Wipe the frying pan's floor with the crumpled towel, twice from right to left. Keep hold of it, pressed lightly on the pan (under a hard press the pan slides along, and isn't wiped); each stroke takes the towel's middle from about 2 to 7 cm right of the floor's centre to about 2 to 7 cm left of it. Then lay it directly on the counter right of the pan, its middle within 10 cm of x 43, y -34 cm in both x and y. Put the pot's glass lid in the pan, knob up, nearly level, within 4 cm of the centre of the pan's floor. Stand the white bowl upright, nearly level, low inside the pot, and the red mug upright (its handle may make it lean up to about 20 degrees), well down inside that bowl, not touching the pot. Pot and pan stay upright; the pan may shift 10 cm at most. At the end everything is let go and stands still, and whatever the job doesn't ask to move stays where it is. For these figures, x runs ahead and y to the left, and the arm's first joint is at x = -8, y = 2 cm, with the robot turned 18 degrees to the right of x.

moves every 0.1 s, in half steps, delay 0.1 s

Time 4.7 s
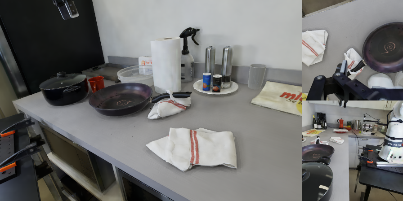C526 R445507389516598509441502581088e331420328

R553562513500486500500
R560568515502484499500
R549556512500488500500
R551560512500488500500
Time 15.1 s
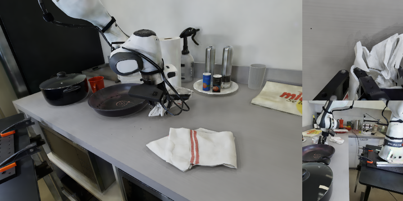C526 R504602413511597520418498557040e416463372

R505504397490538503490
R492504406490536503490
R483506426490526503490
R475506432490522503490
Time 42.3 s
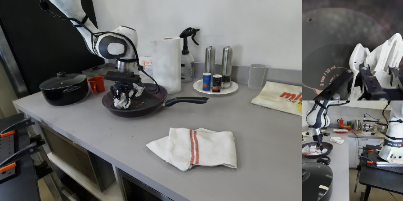C526 R461600433479598494403480511027e406456381

R590510430
R576512444
R567516455
R560516460
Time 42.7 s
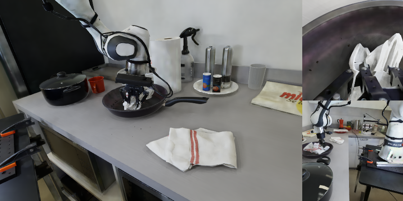C526 R472600423479598495403480512027e410458377

R558516460
R533510477
R515514487e505516509
R490514506
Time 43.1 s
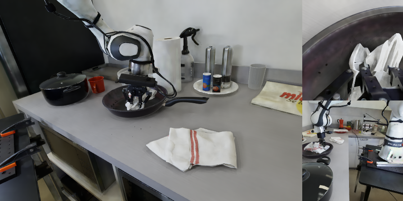C526 R474600422479598495403480512027e411459377

R464514525
R464512525
R442506540
R424508553e472486532
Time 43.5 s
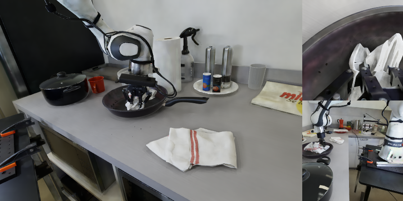C526 R474600423479598495403480511027e411459377

R414508559
R416502555e466480531
R411502553e464478532
R421502545
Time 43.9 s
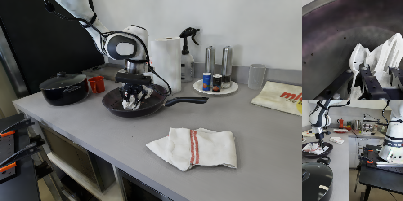C526 R468600429479598494402480509027e409458379

R427496537e468476524
R426492539e465474524
R441492529
R454492517
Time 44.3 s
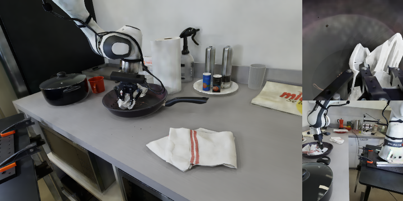C526 R461600434479598493402480509027e407457381

R465492508
R470488507500506500490
R466490510500506500490
R466490510
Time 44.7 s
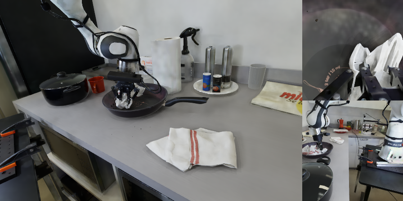C526 R459600435480598493402480509027e406456382

R471490509
R474490506
R477490504
R500500500500500500490
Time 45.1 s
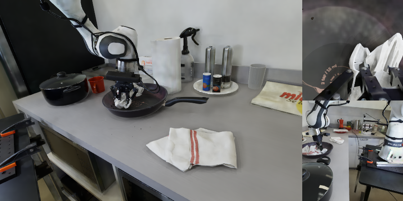C526 R458600435480598493402481509027e406456382

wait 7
R502468496
R504436492
R504392486500506500490
R504354476500510500490
R505328456498518501490
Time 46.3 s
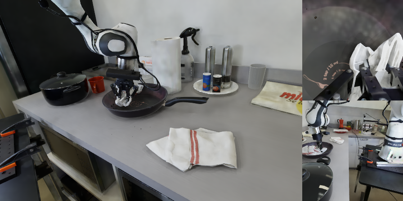C526 R460594435481598493402481509027e404452380

R499360459500518503490
R496360446501522504490
R496390433501522504490
R499408418501522504490
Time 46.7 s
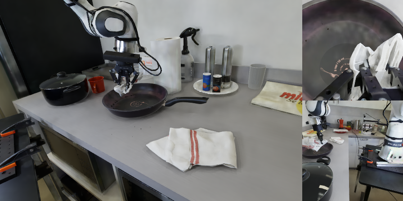C526 R463577429481598493403482516027e399443374

R503420409503524503490
R496438433503518503490
R496450433504516505490
R496460430504516505490
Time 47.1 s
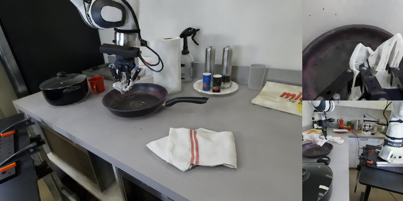C526 R466571417481598494404483524027e396438369

R502466418504516505490
R500466435505512503490
R503466432508512504490
R506464430508512504490
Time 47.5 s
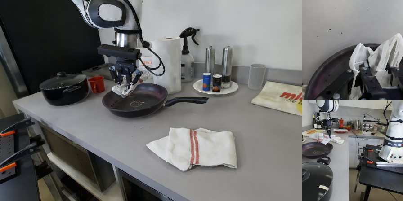C526 R468571405479598494406482530027e396436365

R510466421508512501490
R507466440508510501490
R508470438508510501490
R510476437510512499490
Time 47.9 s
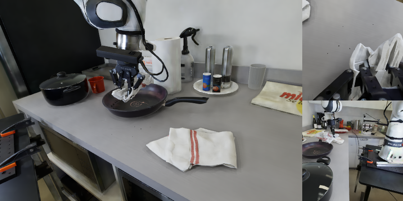C526 R471571394478597495408481535027e397435362

R514482426510514499490
R511480444509512498490
R510498450509512498490
R509518458509514498490
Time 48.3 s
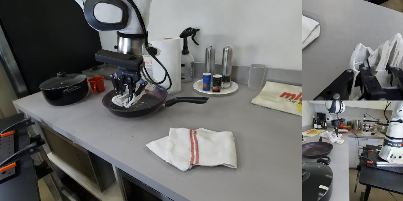C526 R473573383477597496411481540027e398436359

R512538459509516498490
R513560468509516498490
R513576478509516498490
R512580493506514498490
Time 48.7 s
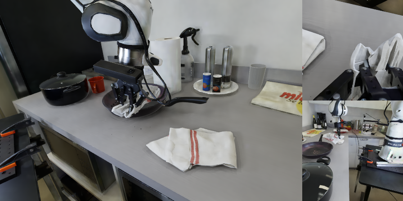C526 R473582377477597499414480547027e401438358

R511558501506512498490
R515546503506508498490
R522534505506506498490
R527526504507504496490
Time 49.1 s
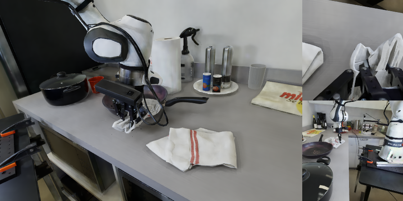C526 R472593375477597499415480549027e407444359

R528522505507504496490
R525520505507504496490
R522512508506502498490
R520510509506502498490
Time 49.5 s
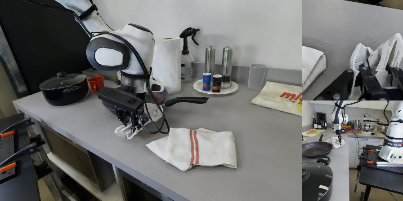C526 R473598374477597500416481550027e409447360

R520508509507502499490
R519510507507502499490
R519512507507502499490
R518514509506502498490
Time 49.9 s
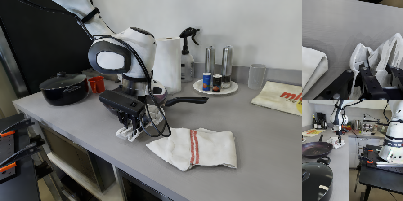C526 R474600374477597500416480550027e411448360

R516510510506502498490
R513506510506502498490
R512502511507502499490
R512500511507502499490
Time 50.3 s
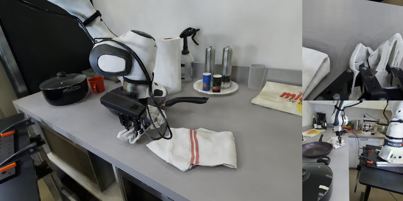C526 R474601374478598500416481551027e411450360

R512500511507500499490
R509498511507500499490
R509498511
R508498506
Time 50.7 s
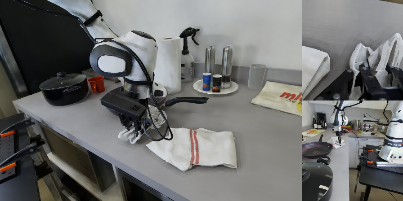C526 R475601374478597502416480550027e412450360

R507498505
R505498503
R504498502
R503496500
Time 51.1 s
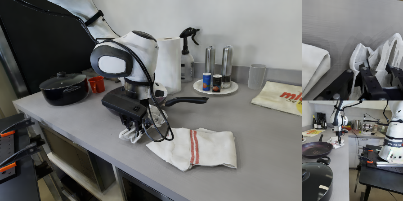C526 R476601375478598503416480550027e412450360

hold
hold
hold
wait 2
R499498498498502501540
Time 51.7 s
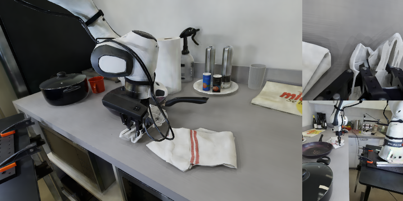C526 R476601375478598503416480550027e412450360

R499498498498502501540
R499498498498502501540
R499500498498502501539
R496500498498502501530
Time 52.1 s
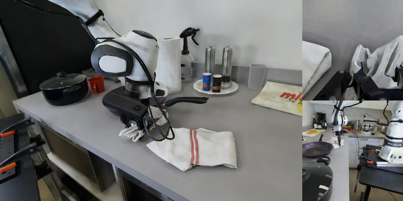C526 R476601375478598503416480550054e412450360

R499498498498502501521
R499498498498502501511
hold
hold
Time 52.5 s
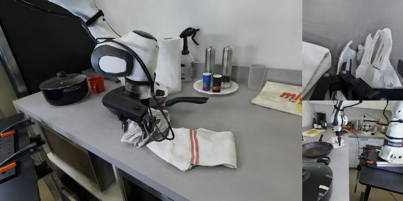C526 R476601375478598503416480550075e412450360

hold
hold
hold
hold
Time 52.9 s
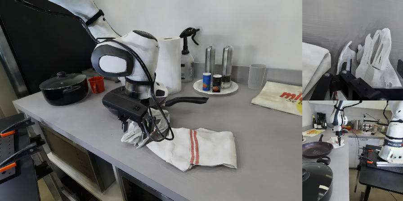C526 R476601375478597503416479551075e412450360

hold
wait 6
R499452498
R499406498
R494362505500498497500
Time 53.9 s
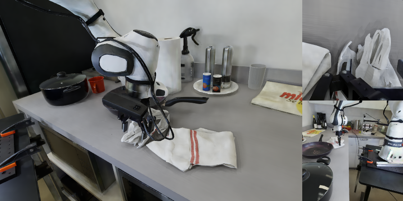C526 R476599375477597503416479551075e410448360

R488332507501496494500
R456340529499494493500
R423358548499492493500
R404406559498494494500
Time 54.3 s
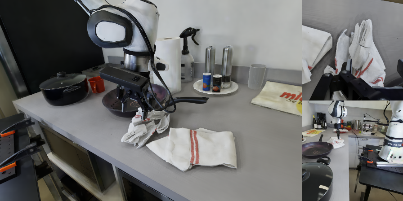C526 R476577380480598503415481549075e400438359

R396444563498494494500
R398470559498494494500
R426486539498496494500
R435490538498496491500
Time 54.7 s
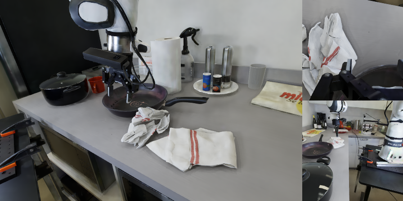C526 R463570391479598502414481548075e390430359

R437488543499496490500
R431486552501496489500
R444486542501496489500
R441484544501496489500
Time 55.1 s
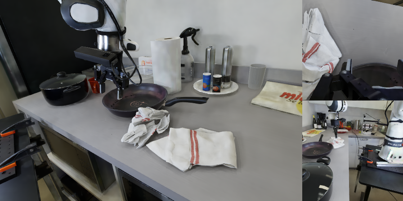C526 R455570399481598501413482547075e386428360

R439484546501496489500
R433484554501494489500
R445486540501496489500
R443486545501496489500
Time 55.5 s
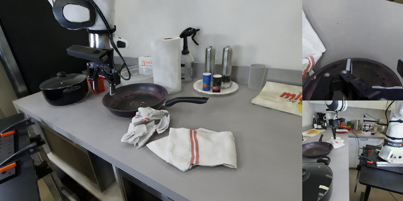C526 R446568407482598501413484546075e381426361

R442486546501496489500
R434484552501494489500
R446486542501496489500
R445484543501496489500
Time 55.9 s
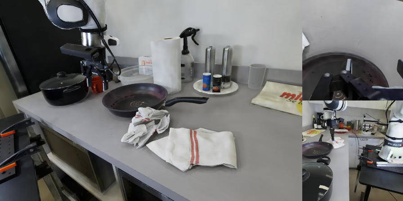C526 R438567415484599501412485544075e378425362

R442484546501496489500
R437484553501496489500
R448486541501496489500
R446486542501496489500
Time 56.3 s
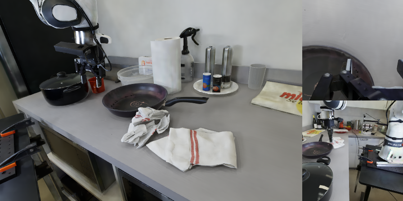C526 R430566424485599500411487544075e374424363

R445486546501496489500
R438486554504494489500
R449488542504494489500
R448486544504496489500
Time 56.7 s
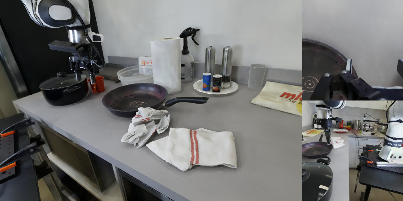C526 R421565432487599499410489542075e372423364

R446486545502496490500
R440484553502496490500
R452486543502496490500
R452486548504496489500
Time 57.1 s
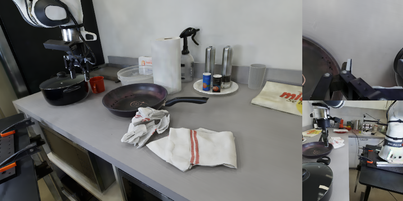C526 R413564439489599499409490541075e369423366

R450486552504496489500
R445484562504494489500
R456486550504496492500
R455486556504496492500
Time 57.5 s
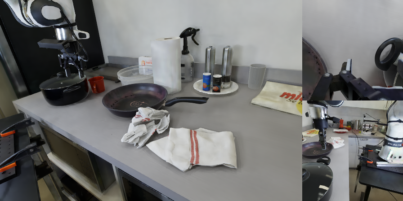C526 R404563447491600499409492540075e367423367

R453488560504496492500
R446490566504494492500
R455494556502494493500
R452496558502496493500
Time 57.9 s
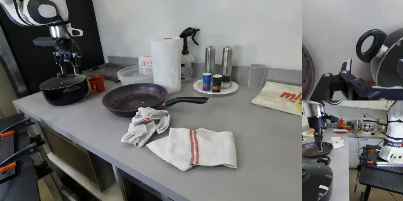C526 R396561455494600500408494539075e365423369

R450498562501496494500
R444498570501496494500
R455498558501496494500
R451498559499494496500
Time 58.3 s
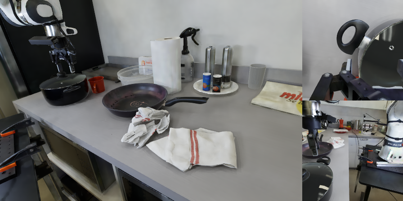C526 R388560463496600500407496538075e364424372

R449498561499494496500
R446496566499494496500
R454498557
R457498551
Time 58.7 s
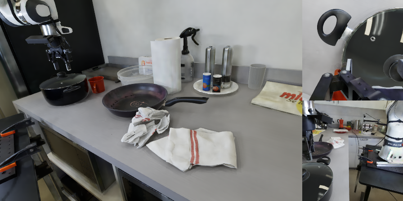C526 R381559471498600500407498536075e363426376

R465500545
R469498541499496496500
R473500536
R474500532
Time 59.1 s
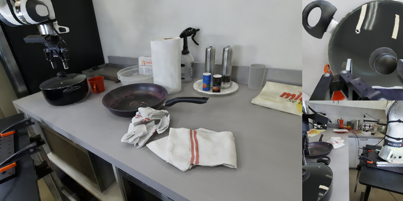C526 R376559477499600500407499536075e363427379

R478500526
R482500523
R484500521
R485500520
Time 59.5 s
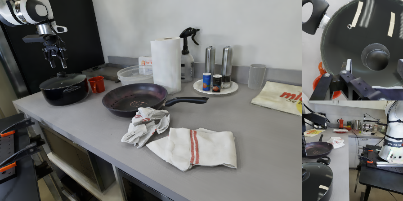C526 R373558480499600500407499536075e363428381

R484500521
R487500516
R489500512
R494502508
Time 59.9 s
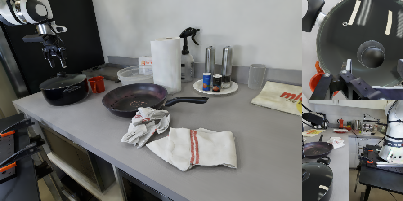C526 R371558482499600500407499536075e363429382

R497502505
R497502505
R497500505
R497500505
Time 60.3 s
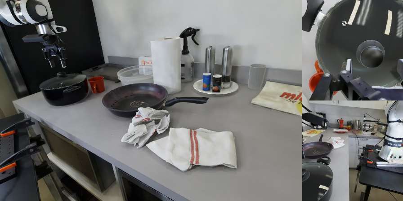C526 R371558482499600500406500535075e363429382

hold
hold
hold
hold
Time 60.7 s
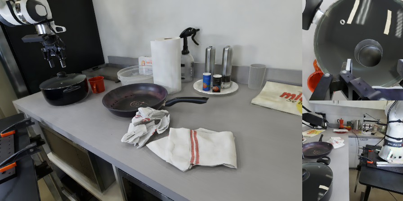C526 R371558483500600500406500534075e363429383

hold
hold
hold
hold
